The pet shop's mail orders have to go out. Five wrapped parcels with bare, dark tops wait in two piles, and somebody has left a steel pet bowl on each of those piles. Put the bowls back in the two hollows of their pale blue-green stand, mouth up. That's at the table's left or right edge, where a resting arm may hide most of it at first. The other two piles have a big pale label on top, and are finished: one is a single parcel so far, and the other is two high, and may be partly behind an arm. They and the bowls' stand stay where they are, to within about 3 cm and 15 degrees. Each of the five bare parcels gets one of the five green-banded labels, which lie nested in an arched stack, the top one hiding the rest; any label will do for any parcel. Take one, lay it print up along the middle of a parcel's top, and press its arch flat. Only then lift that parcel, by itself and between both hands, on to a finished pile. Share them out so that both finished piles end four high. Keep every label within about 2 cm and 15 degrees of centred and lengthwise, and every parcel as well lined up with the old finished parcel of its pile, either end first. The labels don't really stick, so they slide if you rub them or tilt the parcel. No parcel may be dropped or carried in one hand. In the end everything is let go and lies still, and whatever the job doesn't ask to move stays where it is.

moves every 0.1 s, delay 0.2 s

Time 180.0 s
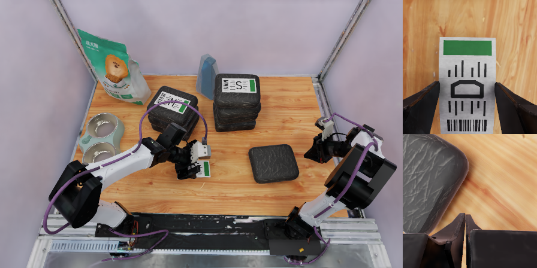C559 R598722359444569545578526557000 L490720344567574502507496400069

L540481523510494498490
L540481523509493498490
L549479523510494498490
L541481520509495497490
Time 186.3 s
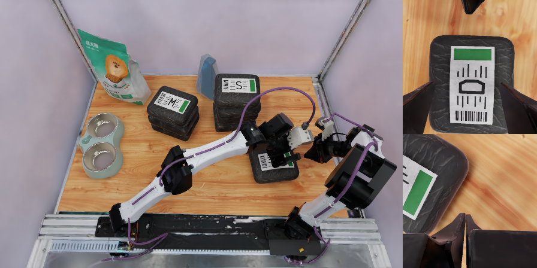C559 R598722359444569545578526557000 L571708353571570511511504401082

L495513499500501505460
L495515498500501506460
L494520497499501506461
L495524497499502506487
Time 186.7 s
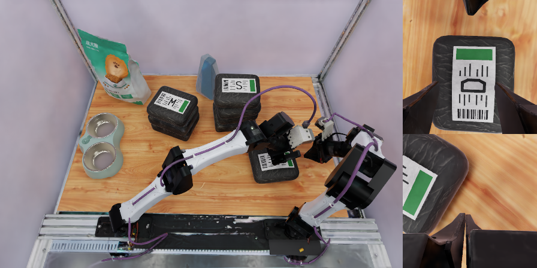C559 R598722359444569545578526557000 L571707354571570512511505401056

L492538496499502508492
L489552495498501510500
L488552494499501510500
L487545494499501509500
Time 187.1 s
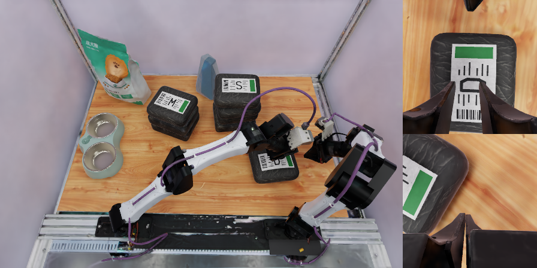C559 R598722359444569545578526557000 L570711353568572511511504401031

L488538494500502509500
L486537493499502510500
L486533493499502510500
L486531493499502510500
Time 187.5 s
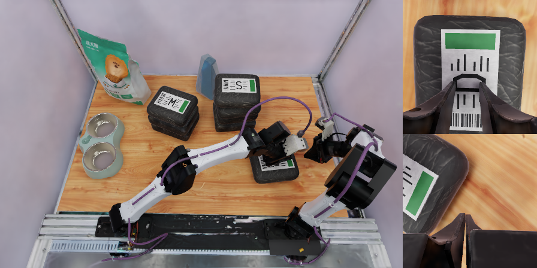C559 R598722359444569545578526557000 L569720352565575510511503401031

L492517495499502506500
L498503498500502502500
L500497499501502500500
L501484500501501498500
L502471501502500497500
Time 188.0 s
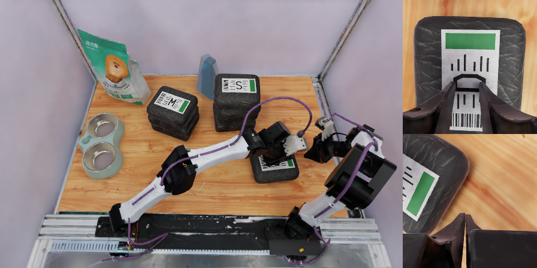C559 R598722359444569545578526557000 L569720352566575510511504401031

L497469501502494494500
L490473500502488493500
L479486498501482492500
L479481499502478488500
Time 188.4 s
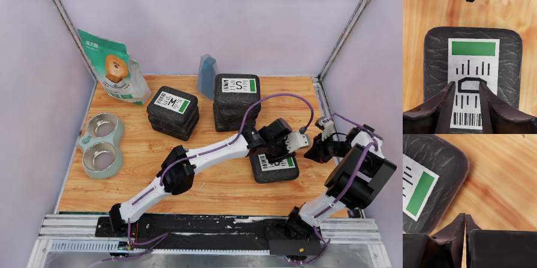C559 R598722359444569545578526557000 L570716353568572513514505401031

L481473503505475483470
L482468506506473480470
L478471507506472480482
L474474508506472480500
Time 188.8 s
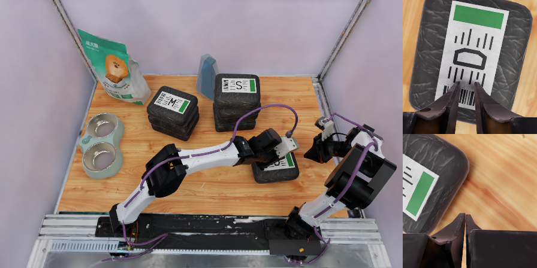C559 R598722359444569545578526557000 L560719350566571525532504405009

L472476509506472480500
L470478509505471480500
L471481508505471480500
L472484508505471481500
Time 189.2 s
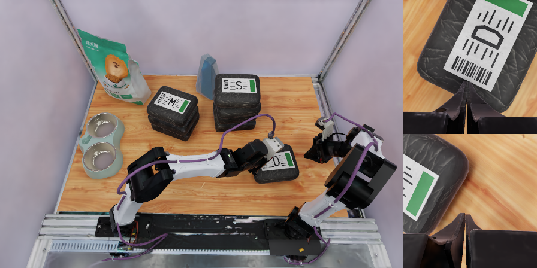C559 R598722359444569545578526557000 L550718350566561544554502416000

R499504498499496500500 L477493508505473482500
R498508497497493500500 L482500508505475484500
R496515495495488500500 L488507508504481487500
R497519494493486501500 L493510508503487491500
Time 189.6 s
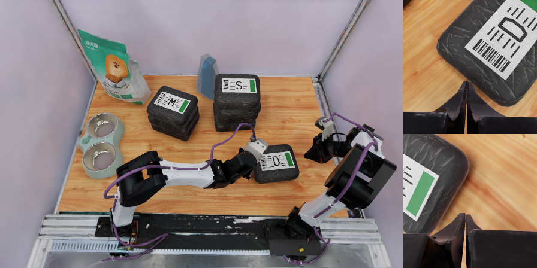C559 R597722359443569545577526558000 L542719350560552561572496431000

R498520495493485500500 L495515507502491494500
R498516496495486499500 L495519506502494498500
R496513496496488498500 L495524504501496501500
R496511497497489498500 L496522502501497502500
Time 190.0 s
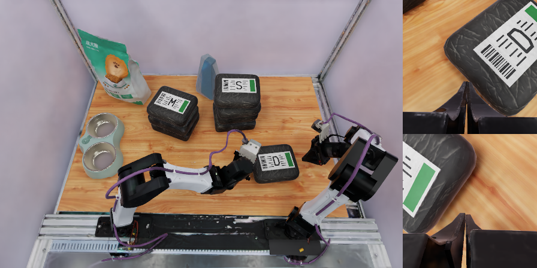C559 R596726357438569536571531563000 L541720351558544569579489440000

R496511497496490499500 L497520502501497502500
R496511497496491499500 L497518501501498502500
R497510498496492499500 L497518501
R496508498497494499500 L498516501
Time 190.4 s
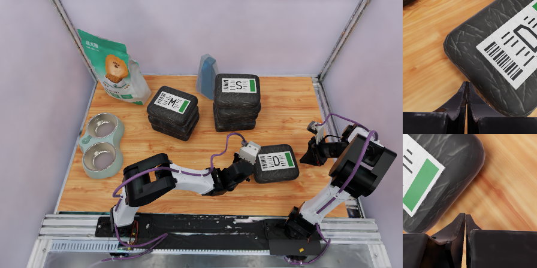C559 R594729357435570530566533568000 L542724352558543570580489441000

R495507498497495499500 L500514502500498502500
R496507499498496499500 L499512501500498502500
R497507498498496499500 L499509502
R498507498498497499500 L499505502
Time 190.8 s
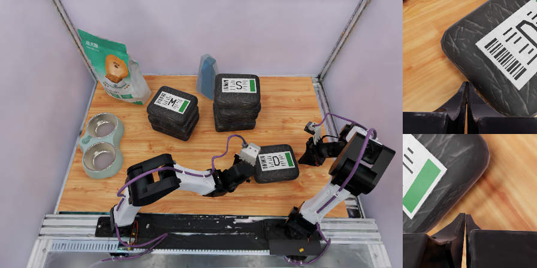C559 R593730356434571527564533570000 L542727351557543569580489441000

R499507498497497499500 L500503502
R499507498497497499500 L499503502
R499507498498497499500 L499503502
R500506498498498499500 L499503502
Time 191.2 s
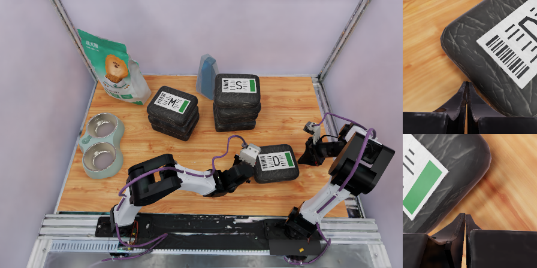C559 R593730356434571526563533570000 L542728351557544569580489441000

R500505499 L499502501
R501503500 L500501501
R500501500
hold
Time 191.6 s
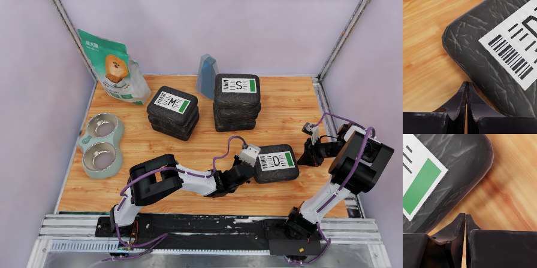C559 R592731356434572523562534570000 L542729352556544570581490442000

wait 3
R499499501
R498499502 L499501500
R496499503
R494499504
R491498502499501502500 L501500499
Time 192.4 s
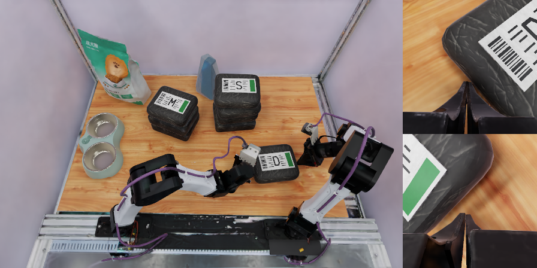C559 R592732356435572523562534571000 L542728352556544571581490442000

R490497500499501503500 L504498499500501499500
R486495497497502505500 L510494497500502496500
R482494494496502507500 L516489495500503493500
R479491493495503509500 L520484493500504491500
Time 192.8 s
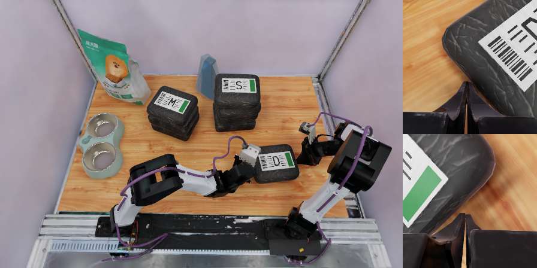C559 R590732357434572522561533572000 L542728352556543571581490442000

R476489491495504511500 L524480492499505489500
R474485492495504512500 L527472491500504487500
R472481492495504514500 L529465491500504485500
R472473493496504514500 L528455492501504484500
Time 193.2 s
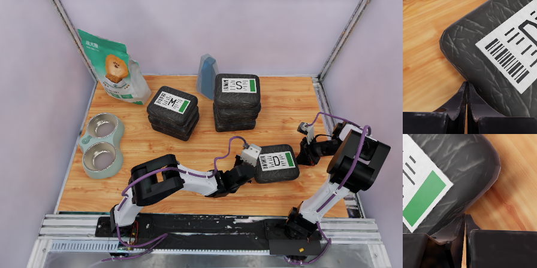C559 R589732357434572521560535572000 L543728352556542571581490442000

R472465494496504514500 L528446491501505483500
R473458494496504514500 L528441491500505483500
R472453494496504514500 L527436489500506483500
R472455492495504515500 L526435488500507483500
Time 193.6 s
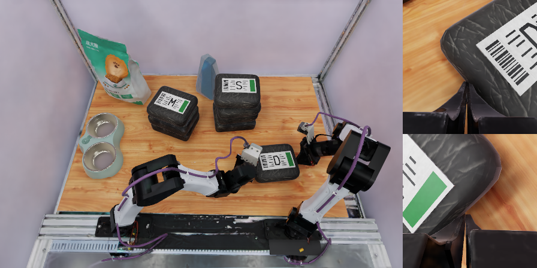C559 R589731357434572521561534572000 L544727353554542573582490444000

R471460490494504515500 L525436488500507483500
R470467489493503516500 L525440488500507483500
R471471490494503515500 L526445489500507482500
R471473490494504515500 L526448489501507482500
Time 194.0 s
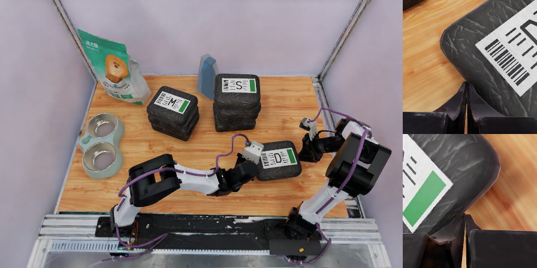C559 R589726358435573522561532572000 L544723353554542573583491445000

R471474491494504515500 L526448489501507482500
R471474491494504515500 L526448489501507482500
R471474491494503515500 L526448489501507482500
R471474491495503515500 L526448489501507482500
R472474491495503515500 L526448489501507482500
R472475491495504515500 L527448489501507482500
R472475491495504515500 L527448489501507482500
R467476489495504515500 L520452488500507483500
R463478487495504515500 L513456486500507485500
R456475485495503515500 L504453484500507485500
R449473483496503515500 L496450483500507485500
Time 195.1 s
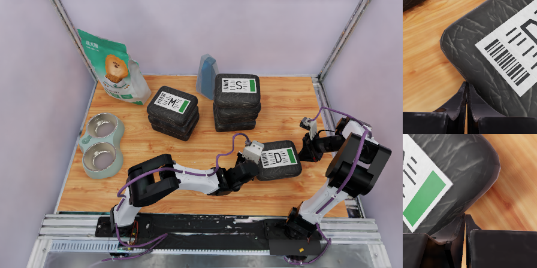C559 R589725358435573522561533572000 L543723353553543573583491445000

R442468482496503515500 L488446482499507485500
R439465482497504515500 L483443482499508485500
R448468486497505516500 L492448484499508485500
R447468487497505516500 L490451485499509486500
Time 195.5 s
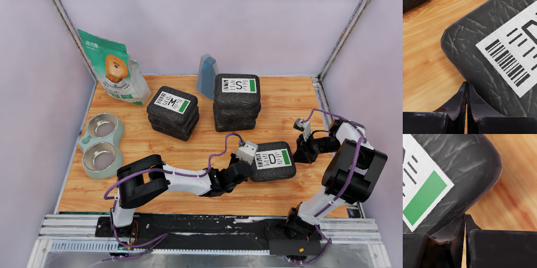C559 R581722355435573520560533573000 L536719350553544573583492445000

R446469487497505516500 L487457485499510487500
R448471487496504516500 L488465485498510489500
R446468487497503515500 L484464484499510490500
R447468488497504514500 L483462484499511490500
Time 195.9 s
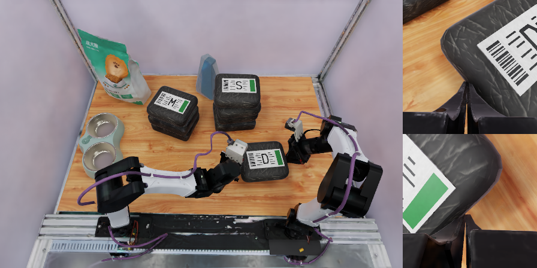C559 R572718352436574521560531573000 L527712348554542573582490444000

R451473488497503514500 L487469484499511491500
R449470490498503513500 L484467485499511491500
R450468493499503513500 L483467485499511490500
R455472494498502512500 L488473485498512491500
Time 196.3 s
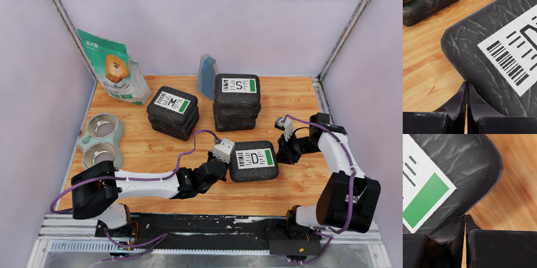C559 R562713350436574522560530574000 L517706347555542573582490444000

R453469495499502512500 L486471485498512491500
R453466497500503512500 L486471486498513491500
R456467499501502511500 L488476485498513492500
R452463502502502512500 L485474486499514492500
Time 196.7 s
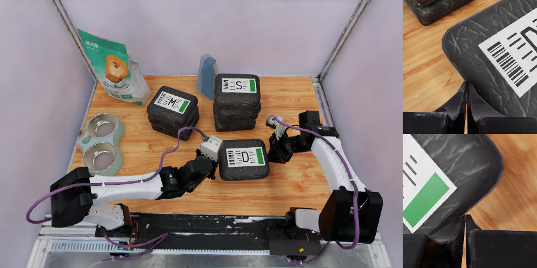C559 R553708349435573522560531573000 L507701346555541573582490444000

R451461506502503511500 L485474487499514492500
R456462510503502511500 L489479487499514493500
R453457515505503511500 L487475488499515493500
R452455519507504511500 L488473489500517493500
